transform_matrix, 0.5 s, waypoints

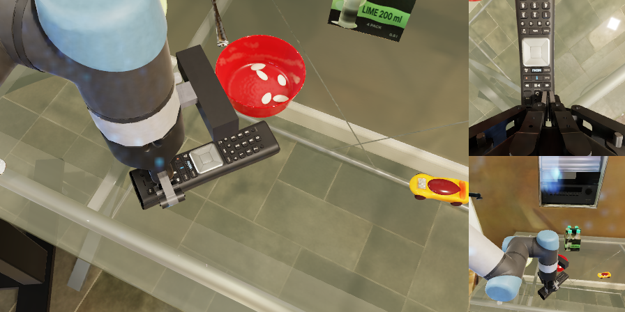R 483 -81 47, 0 0 -100, 35 -94 0, 1. Camera 553 -310 558, 3 45 -89, 100 -7 0
matrix: 0.938 0.346 0.002 0.483 0.346 -0.938 -0.001 -0.081 0.001 0.002 -1.000 0.047; gripper: 0.001

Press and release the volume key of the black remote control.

matrix: 0.937 0.349 0.000 0.483 0.349 -0.937 -0.002 -0.080 0.000 0.002 -1.000 0.064; gripper: 0.000
